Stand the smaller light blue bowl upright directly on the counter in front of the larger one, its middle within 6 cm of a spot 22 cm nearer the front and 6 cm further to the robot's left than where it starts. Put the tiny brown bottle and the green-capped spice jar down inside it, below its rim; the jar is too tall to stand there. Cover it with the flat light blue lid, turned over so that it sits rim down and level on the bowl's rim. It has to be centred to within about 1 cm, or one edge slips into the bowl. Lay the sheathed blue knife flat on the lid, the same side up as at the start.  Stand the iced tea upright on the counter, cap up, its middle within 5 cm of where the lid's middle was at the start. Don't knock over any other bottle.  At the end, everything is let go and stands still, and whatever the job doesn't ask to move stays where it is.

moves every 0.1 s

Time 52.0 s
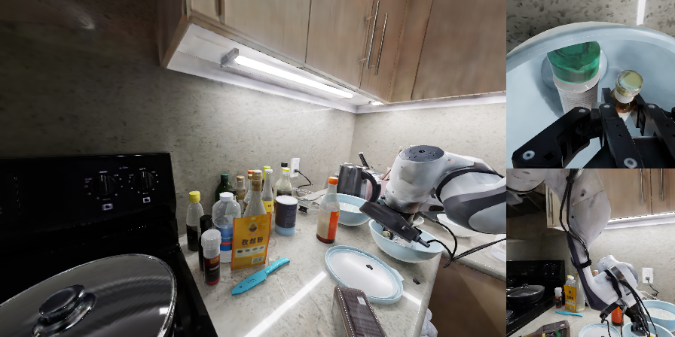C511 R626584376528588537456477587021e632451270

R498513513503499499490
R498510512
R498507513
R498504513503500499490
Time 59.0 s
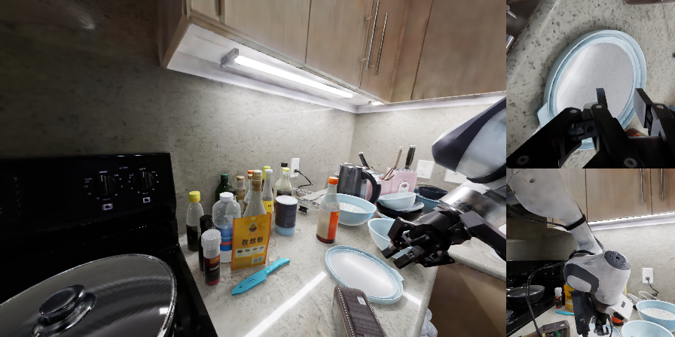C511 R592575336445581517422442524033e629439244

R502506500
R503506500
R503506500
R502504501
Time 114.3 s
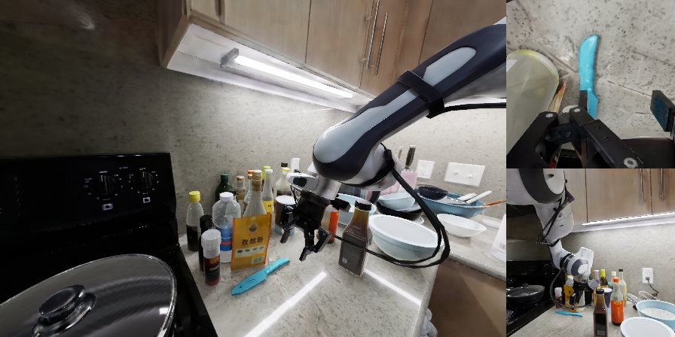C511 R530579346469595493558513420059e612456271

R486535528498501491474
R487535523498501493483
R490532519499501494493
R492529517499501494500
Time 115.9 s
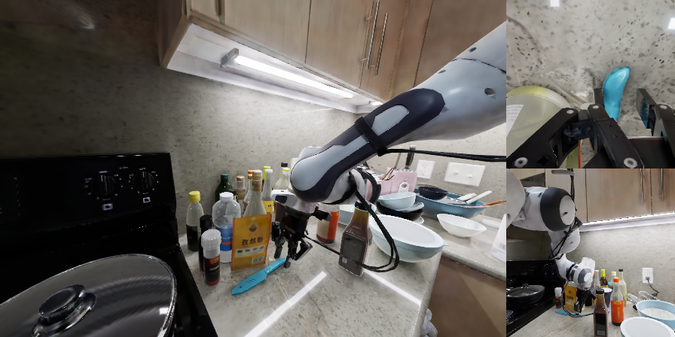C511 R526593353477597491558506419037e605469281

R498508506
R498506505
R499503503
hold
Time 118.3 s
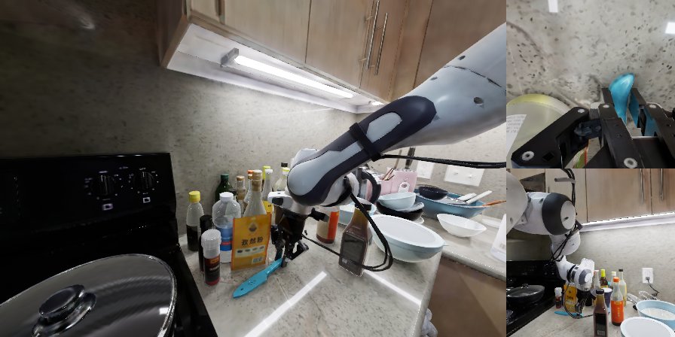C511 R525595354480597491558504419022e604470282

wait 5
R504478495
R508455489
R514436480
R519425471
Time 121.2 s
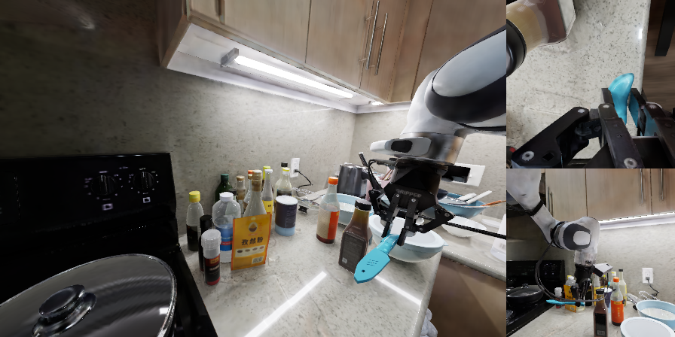C511 R580553326481598493551504414022e627437229

R533492517500503504490
R526493515499502504490
R527494519499502503490
R527495522500502503490
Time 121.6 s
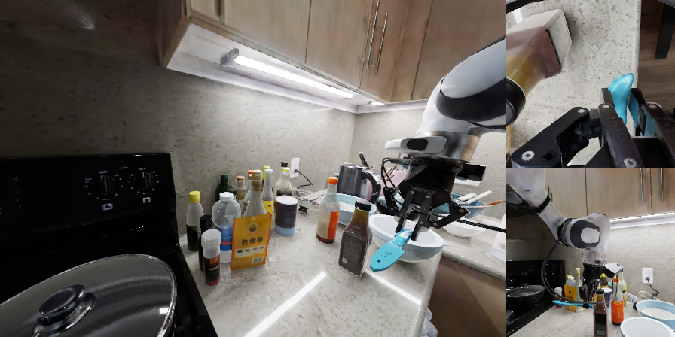C511 R591552330480598494548504412022e629437229

R531495528500502503490
R525495525
R526496529499501502490
R528497532499501501490
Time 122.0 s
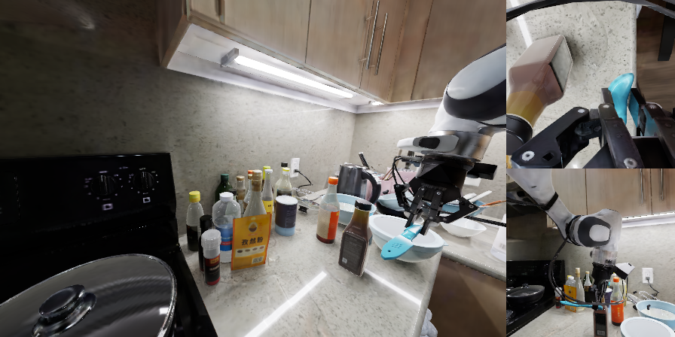C511 R600551334479598495545505411022e630437230

R533498536499501501490
R526499532
R528500533499501501490
R529501535
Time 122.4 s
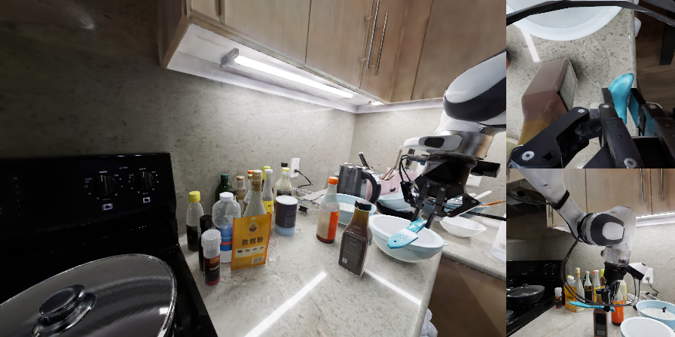C511 R609551339478598496542505410022e631437234

R534501538499501501490
R528501533
R529503535499501501490
R530504537499501501490
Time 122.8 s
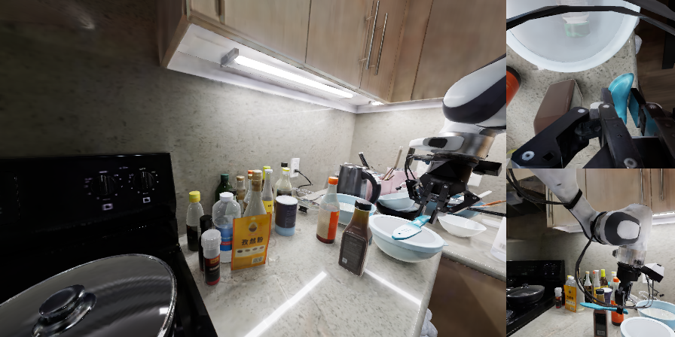C511 R620552347478598497539506408022e633438240

R533505540499501501490
R527504535
R528507537499501501490
R528509540
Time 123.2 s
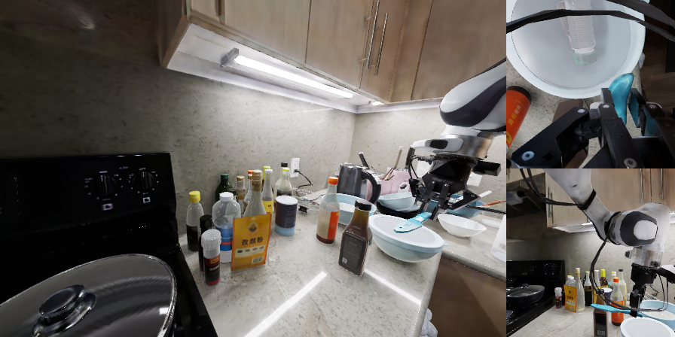C511 R629553354478597497537506407022e635440247

R532511543499501500490
R526510537
R527512539498501500490
R527514541
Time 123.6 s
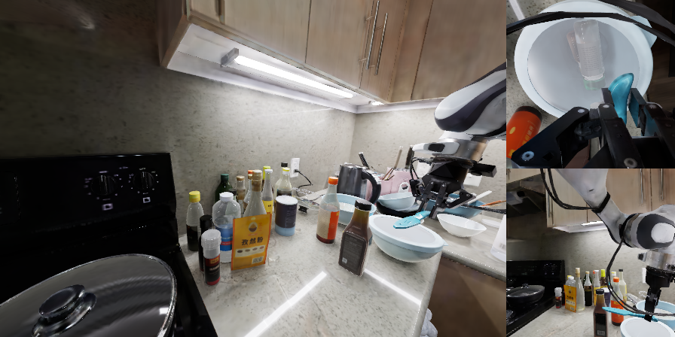C511 R637556361478598498534505406022e637443254

R529514543499501501490
R525513539
R518518532
R511521526
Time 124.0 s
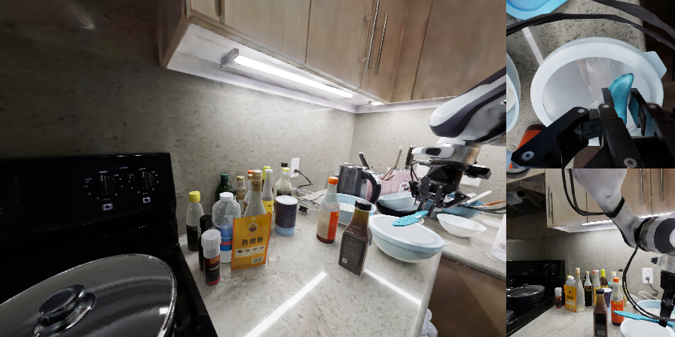C511 R644560368478598498532505405022e639446262

R506522521
R504521519
R504518519
R504515519
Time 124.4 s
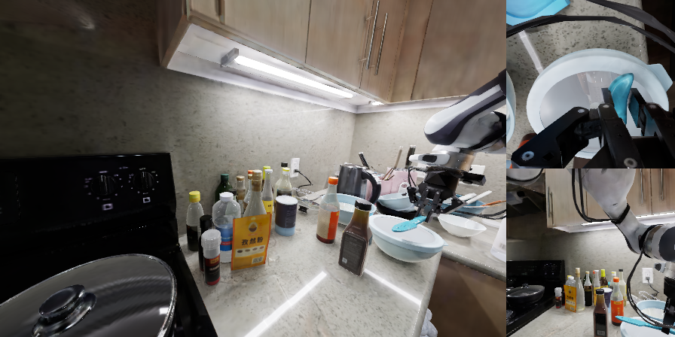C511 R645565369478597495533503406022e640449266

R504514519
R503513519
R503513519
R503513519
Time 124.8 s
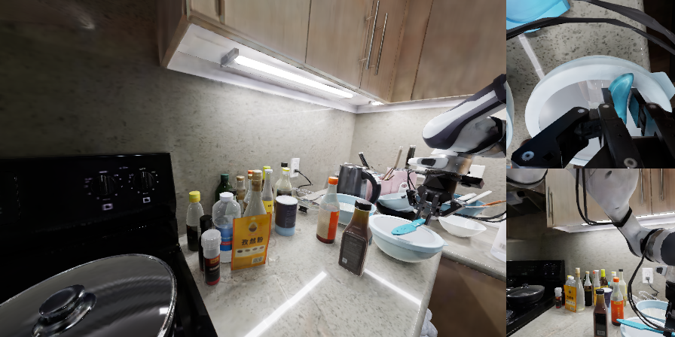C511 R646567370478597495533502406022e640450268

R502510519
R502507518
R501505517
R501504517503500501490
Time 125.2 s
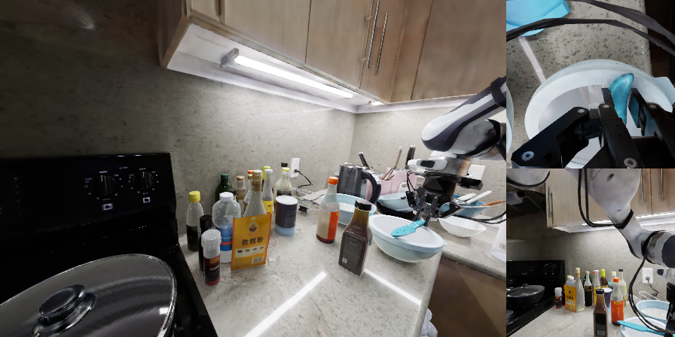C511 R646569370478597495533502406022e640451269

R500504516503500501490
R500504516
R500504514
R499503510
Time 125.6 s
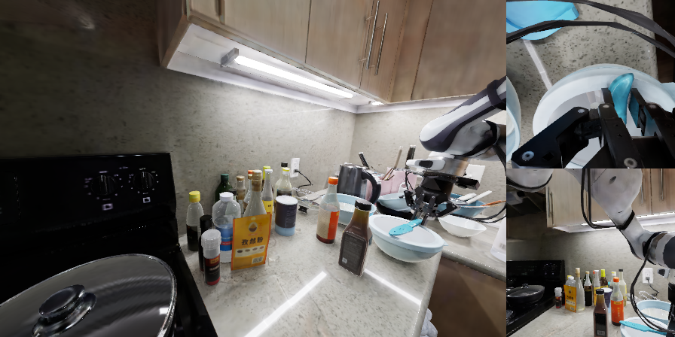C511 R647570373478598497533504406022e640452270

R499502506
R499500503
hold
R499498499
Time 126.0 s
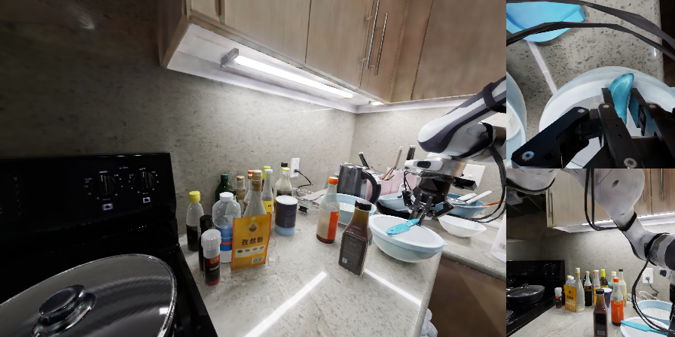C511 R647570375477597497533505406022e641453272

R499499498
R499499497
R499499497
R499499497
R499499497
R499499497
R499499497
R500499497500500500523
R500499497500501500523
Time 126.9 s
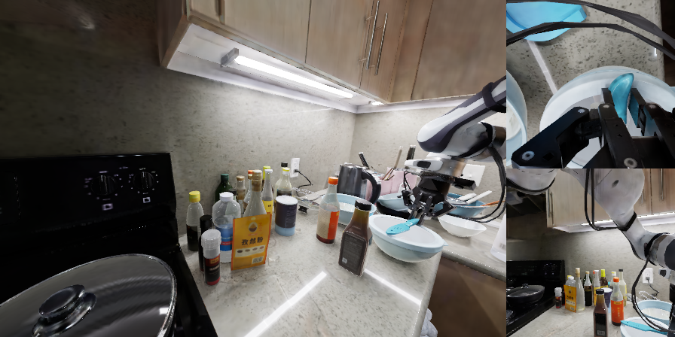C511 R647570375477597497533505406026e641453272

R500499497500501500523
R500499497500500500515
R499500498500500500505
hold
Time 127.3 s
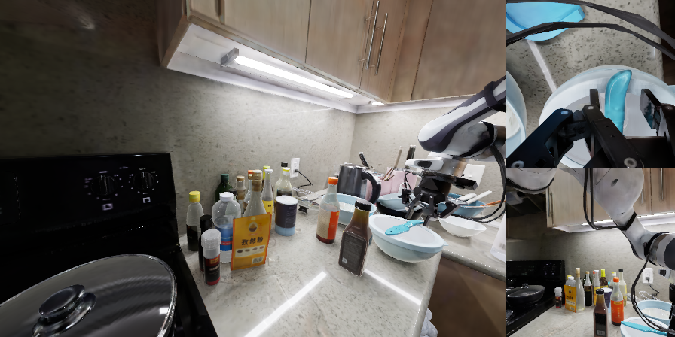C511 R647570374477597497533505406045e641452271

hold
hold
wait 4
R501481500
R501462500
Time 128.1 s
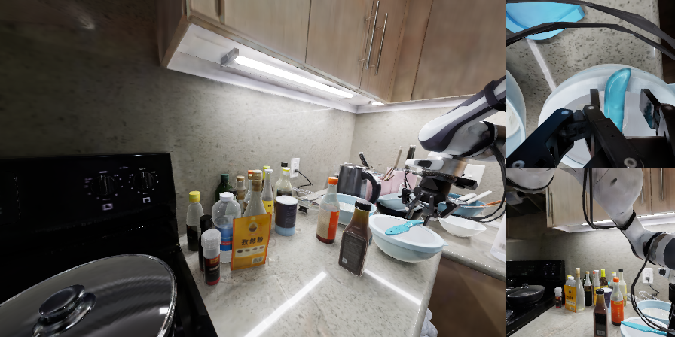C511 R646569374477597498533506406044e640451270

R504446495
R507436488
R511433483
R513434480497501499500
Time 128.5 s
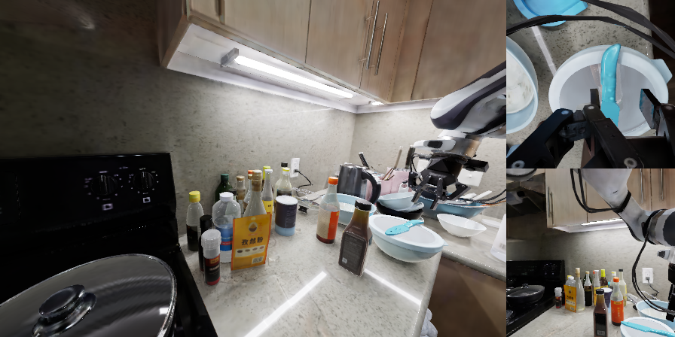C511 R647554373476597500533508406044e640447263

R512455484496501499500
R510475489496501498500
R508492493495501497500
R507502496495501497500
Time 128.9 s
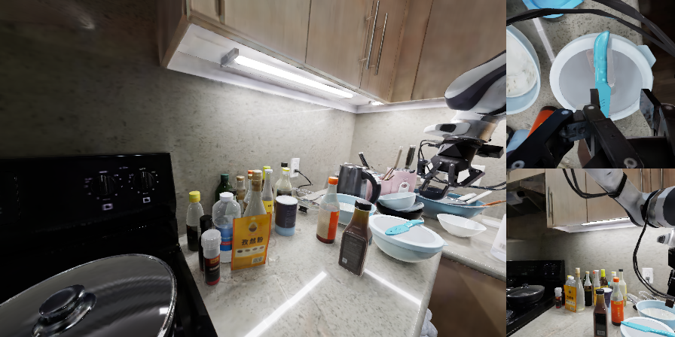C511 R648542370475597501533510406044e639444257

R507504497495501497500
R507503497495501497500
R506502499496501498500
R504500502
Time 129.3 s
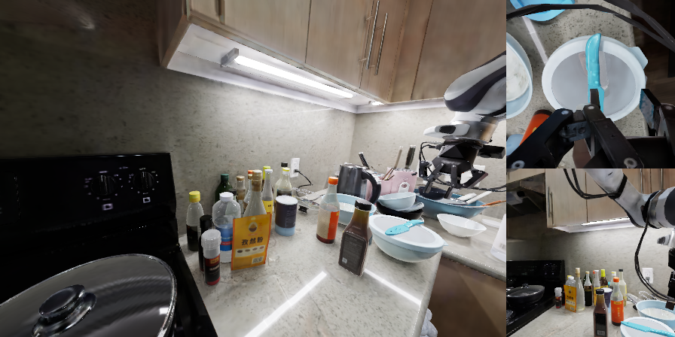C511 R650543368477597498533506406044e640444257

R502499504
R501499503
R500499502
hold
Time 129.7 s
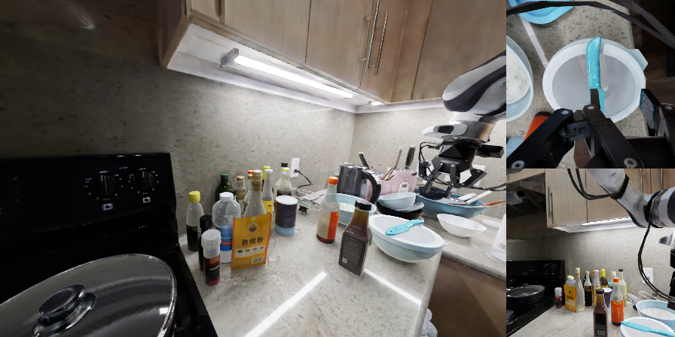C511 R650542369477597497532505405044e640445259

hold
hold
hold
hold
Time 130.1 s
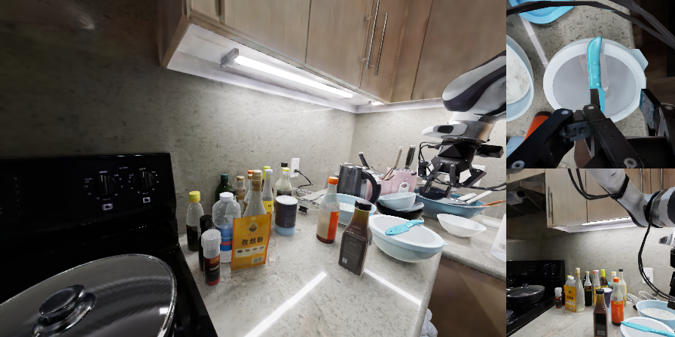C511 R650542369477597497532505405044e640445259

hold
hold
hold
hold
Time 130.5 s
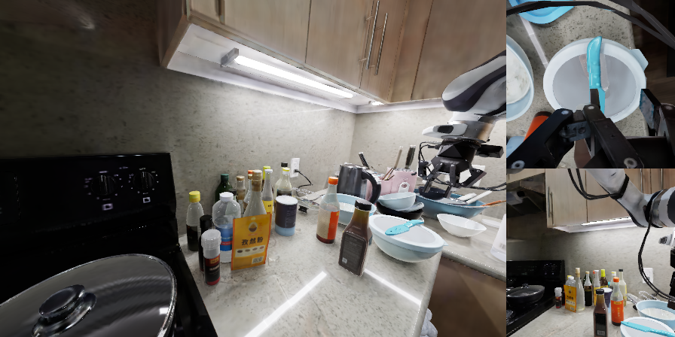C511 R650542369477597497532505405044e640445259

hold
hold
hold
hold
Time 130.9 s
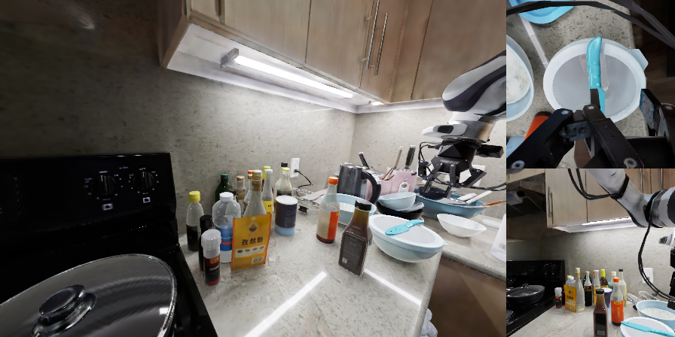C511 R650542369477597497532505405044e640445259

done
